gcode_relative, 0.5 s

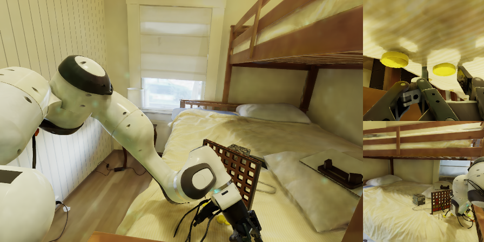R 479 -311 133, -12 -69 -71, 98 -18 0, 44. Camera 30 -280 641, 83 47 -30, 51 -86 5

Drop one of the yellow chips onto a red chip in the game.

G91 G1 X0.5 Y-0.7 Z0.2 A0.0 B0.0 C0.0 S44.4
